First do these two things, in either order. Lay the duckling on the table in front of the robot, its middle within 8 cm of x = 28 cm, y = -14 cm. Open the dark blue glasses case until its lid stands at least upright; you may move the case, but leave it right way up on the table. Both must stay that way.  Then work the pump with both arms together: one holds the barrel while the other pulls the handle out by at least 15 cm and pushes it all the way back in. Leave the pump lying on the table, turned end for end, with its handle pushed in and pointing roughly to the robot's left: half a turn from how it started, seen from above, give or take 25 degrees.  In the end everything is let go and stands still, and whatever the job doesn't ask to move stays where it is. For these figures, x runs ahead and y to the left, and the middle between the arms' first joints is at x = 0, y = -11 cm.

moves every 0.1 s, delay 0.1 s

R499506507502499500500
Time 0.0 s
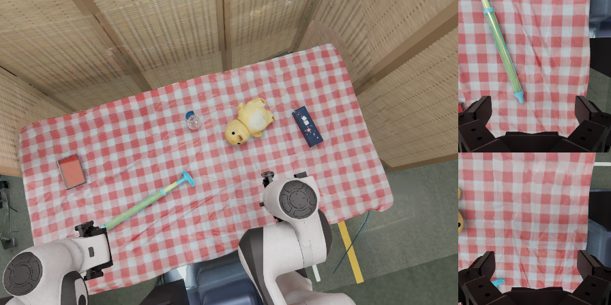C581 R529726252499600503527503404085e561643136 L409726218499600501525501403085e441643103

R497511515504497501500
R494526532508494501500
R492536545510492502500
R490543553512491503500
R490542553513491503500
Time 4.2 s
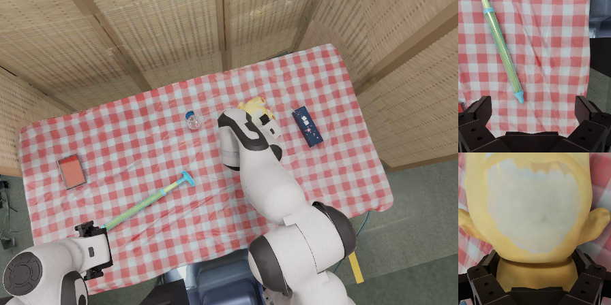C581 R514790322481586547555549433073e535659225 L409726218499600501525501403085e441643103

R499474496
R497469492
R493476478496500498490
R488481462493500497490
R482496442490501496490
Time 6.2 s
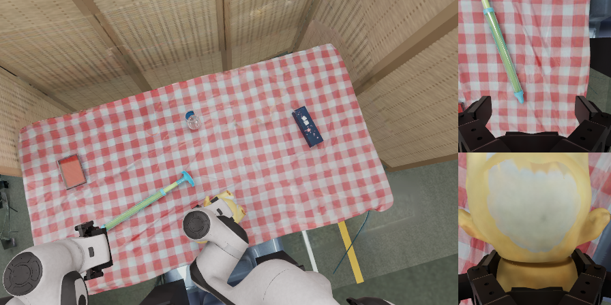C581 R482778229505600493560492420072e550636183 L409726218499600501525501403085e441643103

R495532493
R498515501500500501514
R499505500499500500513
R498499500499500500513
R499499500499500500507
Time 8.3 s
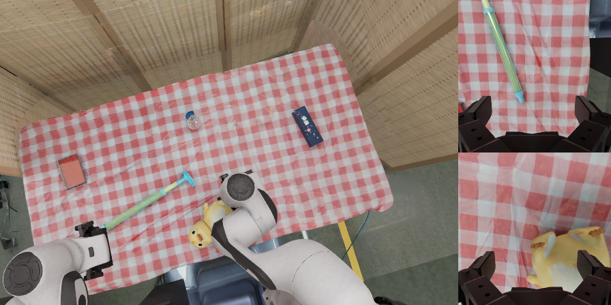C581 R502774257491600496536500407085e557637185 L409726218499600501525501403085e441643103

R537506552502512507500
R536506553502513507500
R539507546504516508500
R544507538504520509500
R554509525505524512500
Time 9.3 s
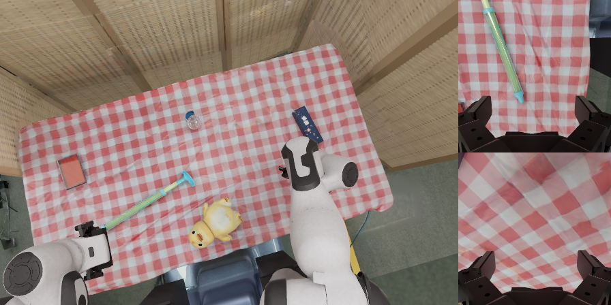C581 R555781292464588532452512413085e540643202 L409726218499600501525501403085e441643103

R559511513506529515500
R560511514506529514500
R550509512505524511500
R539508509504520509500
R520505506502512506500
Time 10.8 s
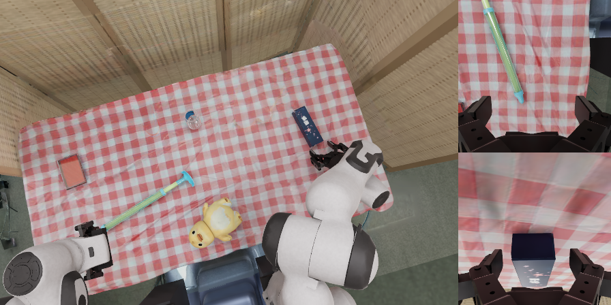C581 R587795303470572562410500457070e542658226 L409726218499600501525501403085e441643103

R498512508
R499509505500500500460
R500506503500500500460
R501502501500500500460
R501500501500500500460
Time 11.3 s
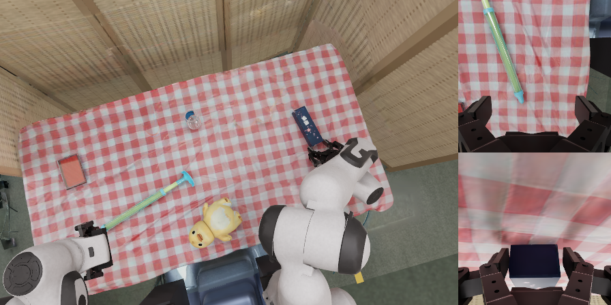C581 R587799306470572562410500457053e541663230 L409726218499600501525501403085e441643103

R500500500500500500460
R500500500500500500460
R495487498500498500460 L508503505500501500500
R490473496500495500490 L515507510500502499500
R472475489500487500490 L534516522501505498500
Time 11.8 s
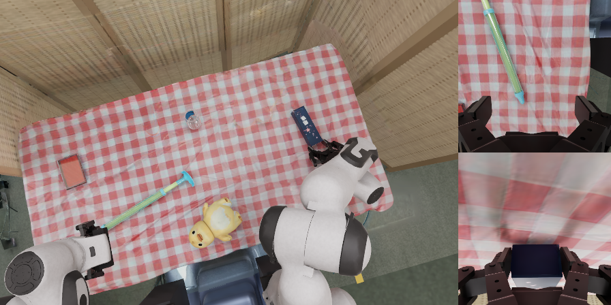C581 R585797306469572562411500455050e541662229 L411726219499600501524501403085e440643104

R459489482500480501490 L545522530502507498500
R449503477499476501490 L555526535502507498500
R448501478500475500490 L555525536501507497500
R448495479500474500490 L553524537501508497500
R447496477500474501490 L553524537501508497500
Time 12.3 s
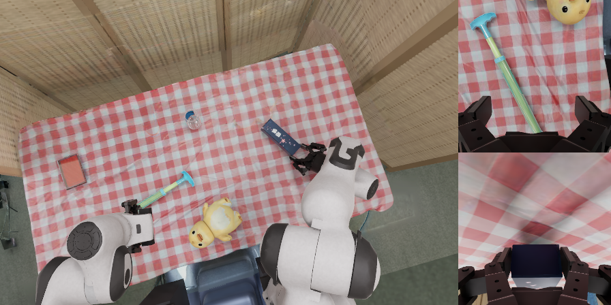C581 R562793296447572544436500423050e540654222 L436738235504600503510503401085e436638119

R455507480500478501490 L554525535502507497500
R460516483500481500490 L554524535502507497500
R477517489500488500490 L554524536501507497500
R489511497499494500490 L554524536501507497500
R500504501 L554524537501508497500
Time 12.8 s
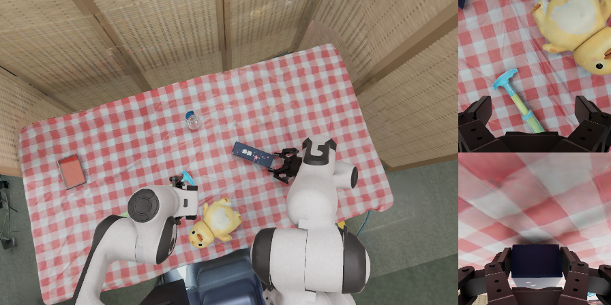C581 R541798288435572524465499406050e537655222 L465751253509599505496506400085e437636145

R500503500 L553524536502508498500
R500502499 L553524536501507498500
L553525536501507498500
L553525537501508498500
L554524537502508498500
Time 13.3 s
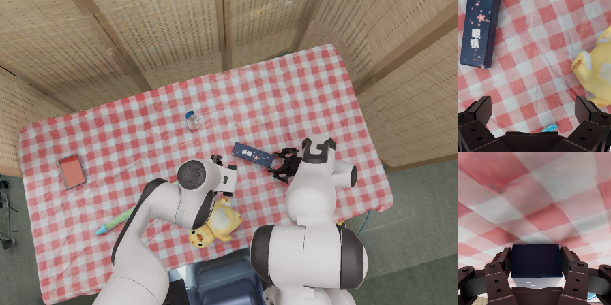C581 R542799288435573523466499406050e536656223 L493764271515599506481509402085e442645174

L554528536502507498500
L554532536502507498500
L548547533501507498500
L543559531501506498500
L525545520501504499500
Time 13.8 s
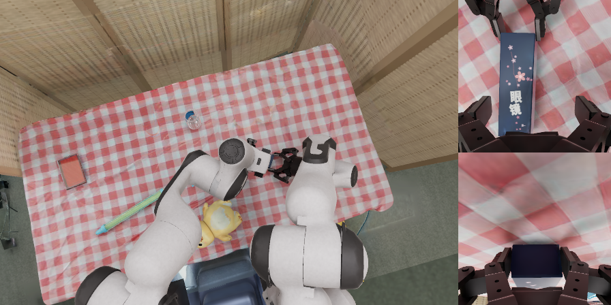C581 R542799288435572523466499406050e536656223 L520783288520598506468513406085e451664196

L513523512
L501499504
L500498501
L500503499
L500502499
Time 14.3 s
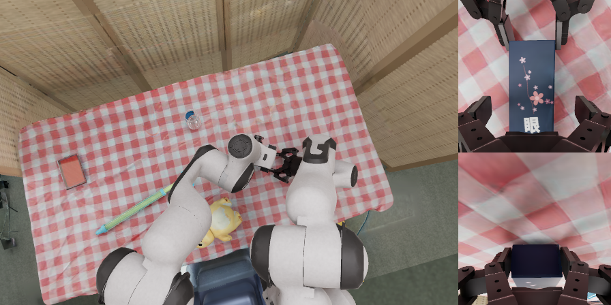C581 R541799288435572523466499406050e536656223 L526792292521598507466514407085e455674203

hold
hold
hold
L499508499
L498516499
L499520500
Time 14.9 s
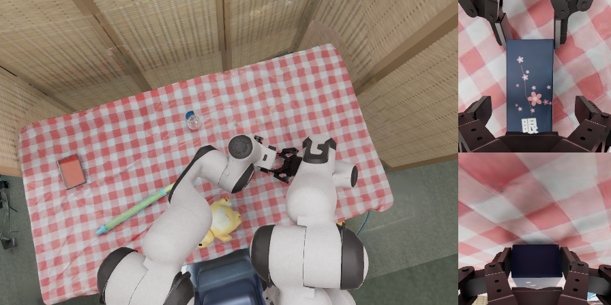C581 R542799288435572523466499406050e536656223 L525794292521598507466513407085e455675204

L500518501
L501508500
L500503498
L498500495
L496500491
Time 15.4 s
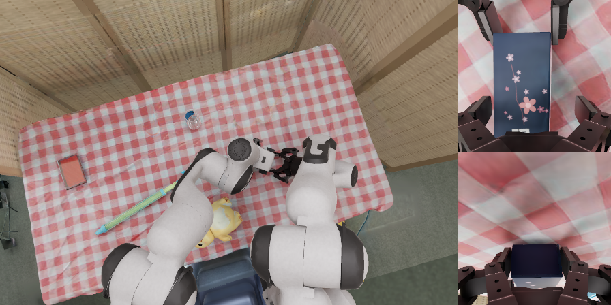C581 R542799288435572523466499406050e536656223 L525800291521598507466514407085e456678205

L496499491
L497500491
R501500502 L498500493
R502500503 L499499494
R502500504 L499497495
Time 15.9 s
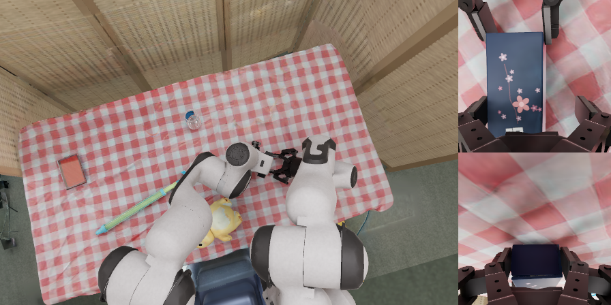C581 R541799287434572523467499406050e536656223 L524800289521597508466515407085e455675204

R502500504 L499495494
R502500504 L498492493
R502500503 L498490493
R501499503 L497488490
R501500502 L496488488
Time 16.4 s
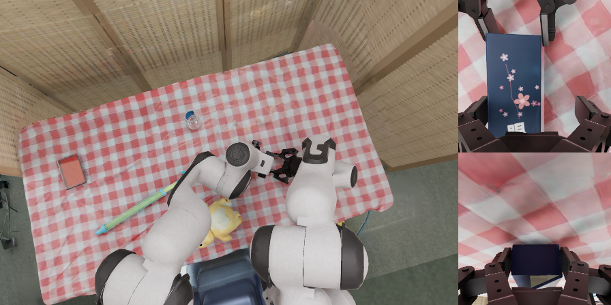C581 R541799288435572523466499406050e536656223 L524795288521597508466515407085e454672202

R500500501 L495488484
L494489482
R499501498 L494492482
R498502496 L494493484
R498501497 L495497485
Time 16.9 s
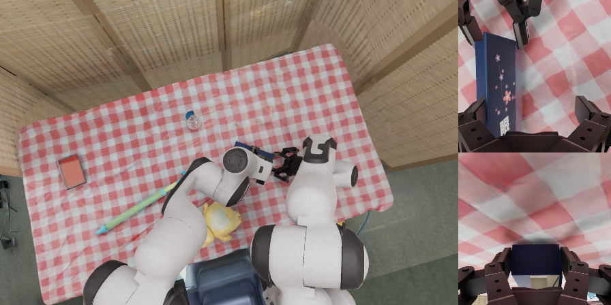C581 R542799289435572524465500406050e537656223 L521789281520598507466514407085e452665198

L497499488
L499500493
L499500496
L499500498
hold
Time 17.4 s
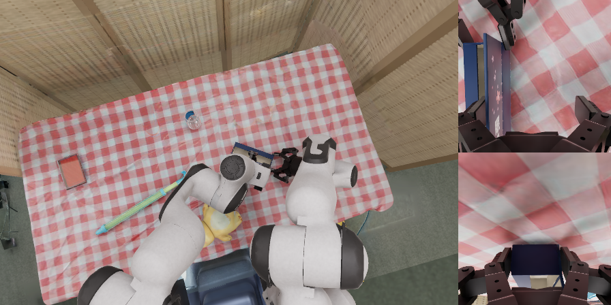C581 R541799288435572523466499406050e536656223 L519789277520598507466514407085e451662195

hold
hold
hold
hold
hold
hold
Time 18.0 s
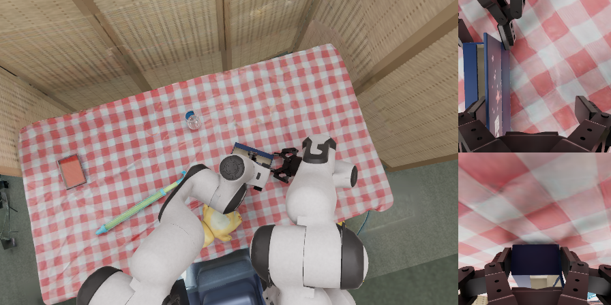C581 R541799288435572523466499406050e536656223 L519789277521598507466514407085e451662195

hold
R500500500500500500522 L500497499
R500500500500500500522 L500494498
R504493499500500500522 L492478491
R507485498500500500515 L484464485499498501500
R516468495500501500506 L463470481498493502500
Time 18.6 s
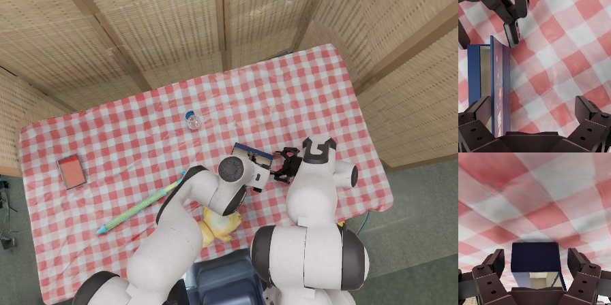C581 R542798288435572523466499406069e538655221 L518783275521598507467514407085e449659192

R521456492 L450486480497488502500
R516457491500499500500 L438503481498486502500
R507465492500497499500 L435501482498485503500
R479482493500493495500 L435497480498485503500
R458489493500489493500 L436497480497485503500
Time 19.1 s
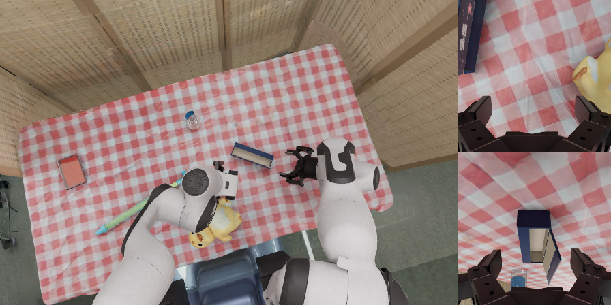C581 R548779284435573522469501405072e547643205 L488777265515599507489508401085e441646177

R441492492500486491500 L436500481497484503500
R441492492500485490500 L436499482498484503500
R441490493501485490500 L437498481498485503500
R441491492501485490500 L435498480497485503500
R441492493500485490500 L436499481497485503500
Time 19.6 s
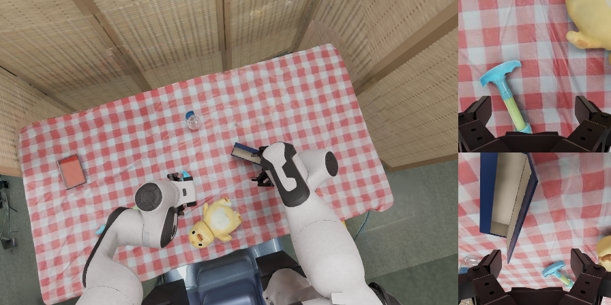C581 R517774280444583506498506400072e546639194 L454777255508600505519504402085e435640165

R441491493500485490500 L436499482497485503500
R441491494500485490500 L435499481497485504500
R441492494501485490500 L435498482497485504500
R441494494501484490500 L444498485498487503500
R440494495500485490500 L454499487498489502500
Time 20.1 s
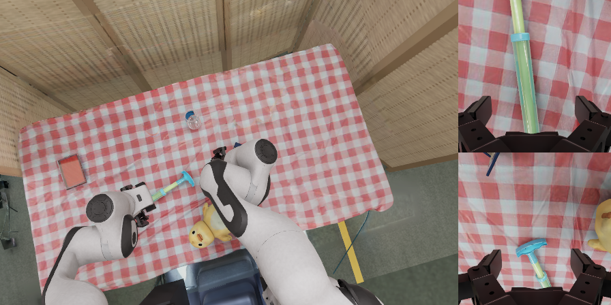C581 R485769275460592493529506405072e537640193 L419776246502600501546500411085e430638158

R443509495500486490500 L475500493499494502500
R446524496500486490500 L489499498499498501500
R461527497500490493500
R474517500500494496500
R493501503
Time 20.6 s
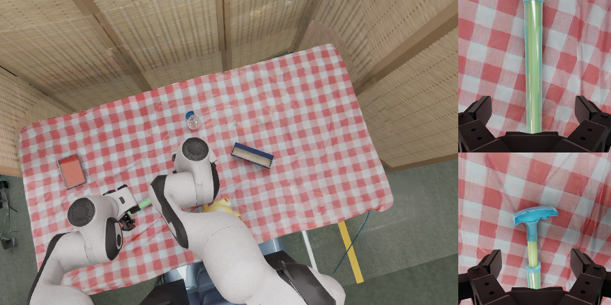C581 R457777272477597487552501415072e520647197 L409776243500600500553500415085e428637156

R501500501
R502501500
hold
hold
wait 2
R498509499499500500476 L501509500500500500471
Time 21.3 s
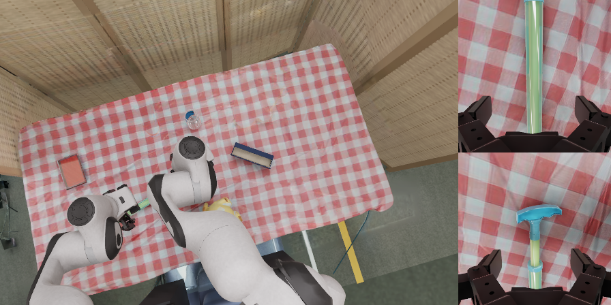C581 R457777272478597486553500415072e518648198 L409776243500600500553500415085e427638157

R496517498499500500476 L501517500500500500471
R493535498500500500480 L501536501500500500474
R490546498501500500490 L501547501500499500483
R490543497 L500544502501499501492
R491531498 L500532503
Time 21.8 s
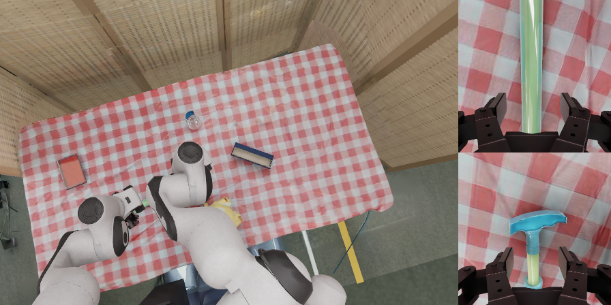C581 R454792270479597486553499415048e512653202 L410791242501600499553499416056e425642168

R494515500 L499517502
R497512500 L500513500
R498509500500500500460 L499508501500501500460
R498505501500500500460 L500504501500501500460
R499501501500500501460 L500500501500500500460
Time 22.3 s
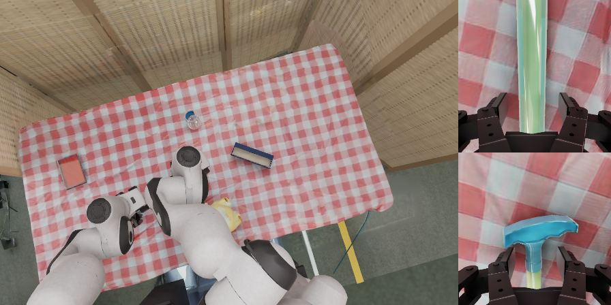C581 R452800269479597486554499416040e507659206 L410800243500600500553500415048e423646177

R499500501500500501465 L500500500500500500460
R500500500500500500475 L500500500500500500465
R500500500500500500483 L500500500500500500473
R500500500500500500483 L500500500500500500474
R500500500500500500483 L500500500500500500474
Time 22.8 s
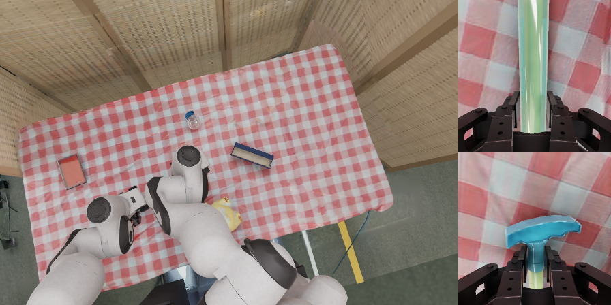C581 R452800270478597486553499415018e508658205 L410800243500600499553500415026e423646176

R500492500 L500492500
R500484500 L500484500
R500464499 L500464500
R501451498 L501451499
R501446498 L501446498
R502451498 L501451498
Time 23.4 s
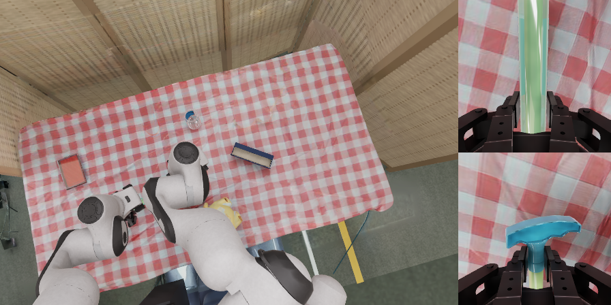C581 R452784270478596486553500415018e514652201 L409784243499600500553500415026e426640165

R506470501 L501471499
R509485503 L501485500
R524497513 L501498499
R535499522
R547499529
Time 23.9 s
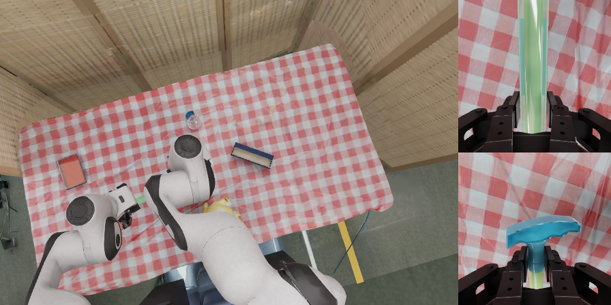C581 R457773273478597486553500415018e521646198 L410773243500600499553500415026e428637154

R547499529
R546500528
R546500529
R539500525
R530500520
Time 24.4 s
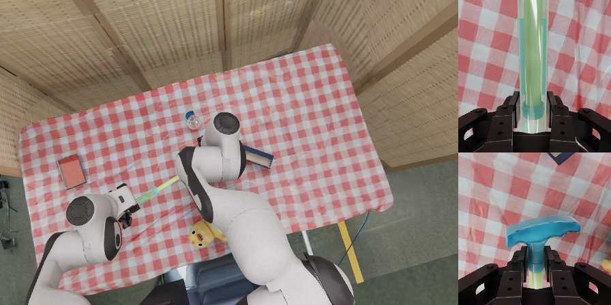C581 R482772288478596486553500415018e527646203 L410773243500600499553500415026e428637154

R514500510
R506500504
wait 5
R495500497
R488501492
R471500481
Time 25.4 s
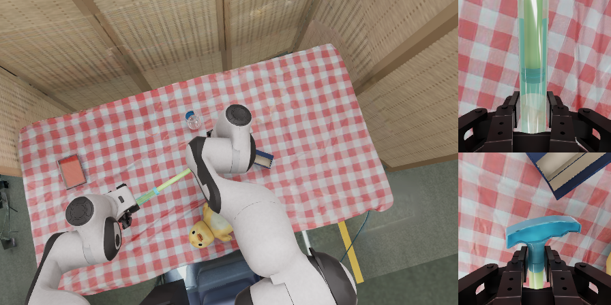C581 R486772292478597485554499416018e527647204 L410773243500600499553499415026e428637154

R459500473
R453500469
R454500470
R456500471
R455500471
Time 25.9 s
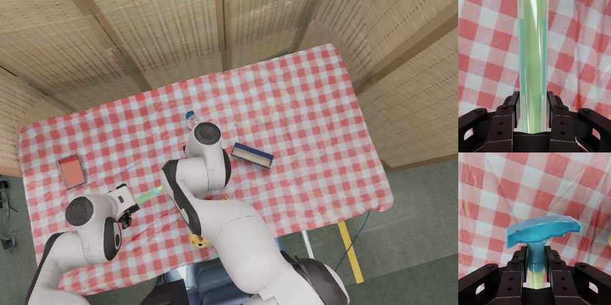C581 R465772278478597485554499416018e524646200 L410773243500600499553500415026e428637153

R464500476
R472500482
R484500490
R489500493
R493500495
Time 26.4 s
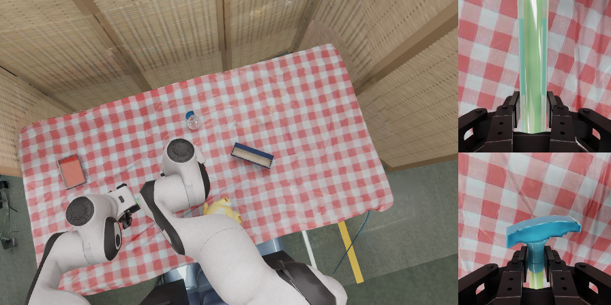C581 R450772269478597486554499416018e521647197 L410773243500600499553500415026e428637153

R495500496
R497500497500500500538
R497500498500500500538
R498500498500500500537
R499500500500501500528
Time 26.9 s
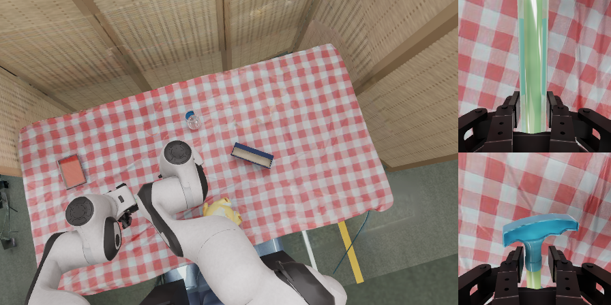C581 R449772268479597485554499416032e520647197 L410772243500600500553500415026e428637153

R499499501500501500519
R499499500500500500509
hold
hold
hold
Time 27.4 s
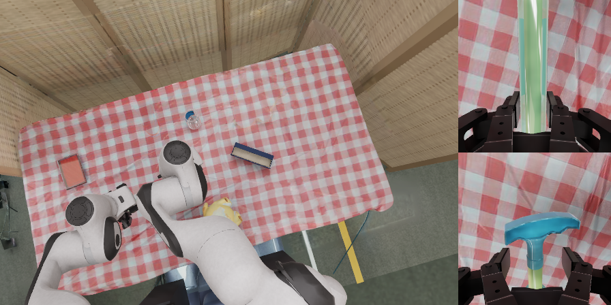C581 R449772268479597486553499415055e521646197 L410773243500600499553500415026e428637154

hold
R505495503
R510489506
R522475513500500500530 L500500500500499500490
R530465518500500500530 L500500500500497500490
R536459521500500500527 L500500500500486500490
R535460520500499500517 L499500500500477500490
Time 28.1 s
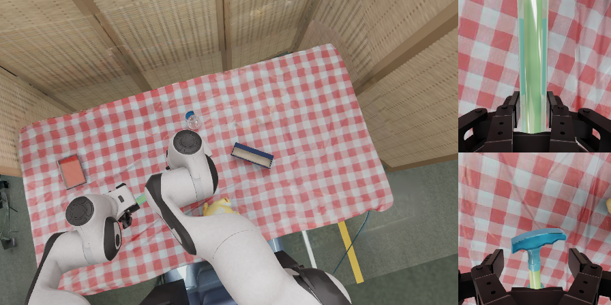C581 R458761274479597486553500415072e527643195 L410773243500600499558500419026e428637154

R531464518500499500508 L500500500500469500490
R529467518 L501500500500463500490
R519478512 L501500500500461500490
R510488506 L501500500500461500490
R501497500 L500499500500462500490
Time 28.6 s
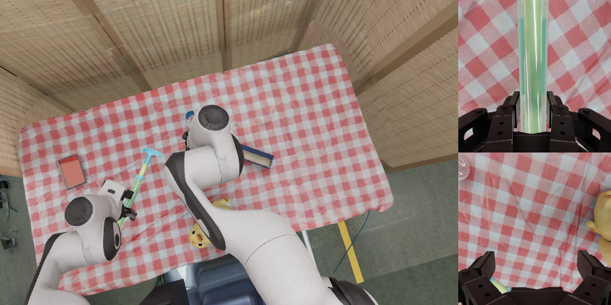C581 R473745283478597486553500415085e537640193 L409773243500600499595500470026e428637154

L501499501500462500490
L501499501500462500490
L501499501500462501490
L500500500500461501490
L500500500500462501490
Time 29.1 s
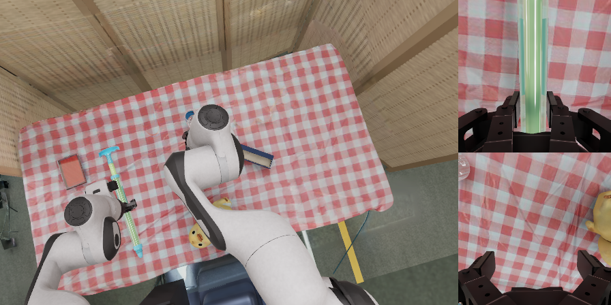C581 R473745283479597486553500415085e537640193 L410773243500600500591500542026e428637154

L499500500500462500490
L500500500500462500490
L501500500500462500490
L501500500500461500490
L501500500500461500490
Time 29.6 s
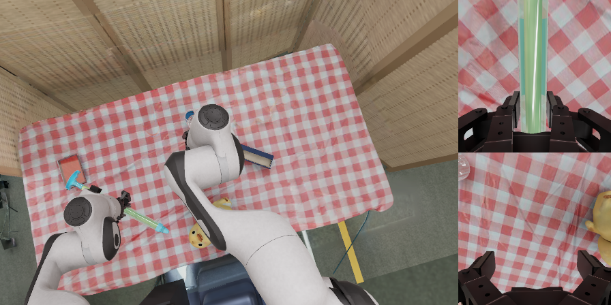C581 R473745283479597486553500415085e537640192 L409773243500600500538500592026e429637154

L500499500500462500490
L501502500500463501490
L501505500500463501490
L500522501500471501490
L499537501500481500490
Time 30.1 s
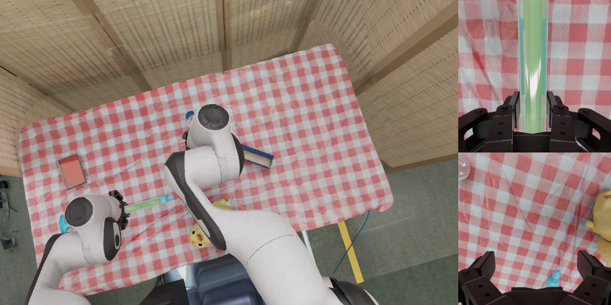C581 R473745283479597486553500415085e537640192 L409774243500600499470501595026e428638156

L499549501501491500490
L499550502
L499537502
L499526502
L499511503
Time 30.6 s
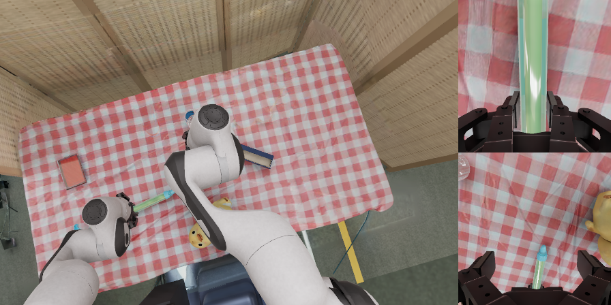C581 R473745283479597486553500415085e537640192 L409796242500600500458500591026e422644173

L500507501
L500504501500499500534
L499503501500499500534
L499501501500500500534e507501503
L499501500500500500526e507500503
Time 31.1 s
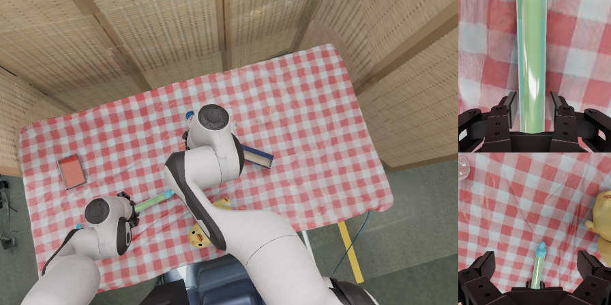C581 R473745283479597486553500415085e537640192 L409799243500600500458500591038e421646176

L501500501500500500518
L500500501500499500509
L498500500
hold
hold
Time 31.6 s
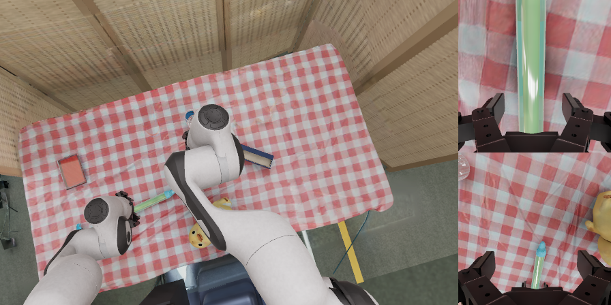C581 R473745283479597486553500415085e537640192 L409799243500600500457500591060e422646177

hold
hold
hold
hold
L496493498
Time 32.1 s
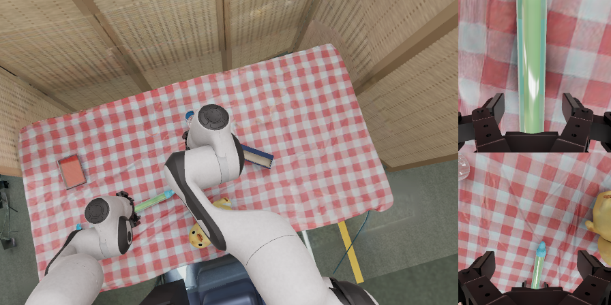C581 R473745283479597486553500415085e537640192 L409799243500600500457500590060e423645176

L492486497
L484469492
L479457488
L475450485500501500525
L475450486500501500525
